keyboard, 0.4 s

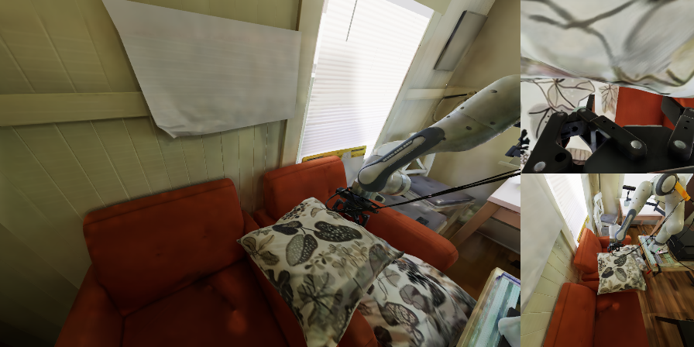R 408 595 533, -26 94 -20, -56 2 83, 87. Camera 548, 2 52 86, 100 -3 0

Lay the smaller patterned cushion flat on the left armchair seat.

> a5 r6 s6 i1 l1
